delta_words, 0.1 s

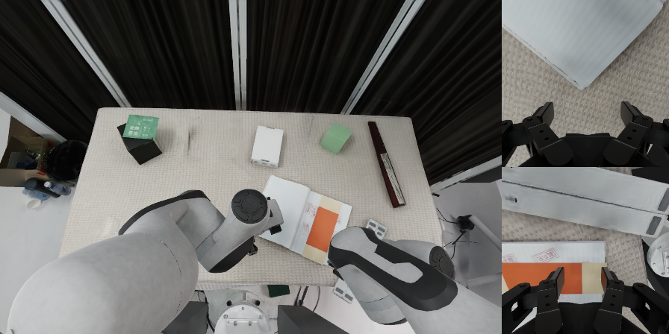R 261 807 43, -26 96 11, -39 0 -92, 45. L -3 818 107, -3 100 -2, 31 0 -95, 80. Camera 863, 2 93 36, 100 -2 0

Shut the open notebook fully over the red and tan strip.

R right 9 down 6 away 4 tipnear 1 tipright 1 L right 6 down 6 away 8 tipaway 1 cw 2 tipright 1 open 1
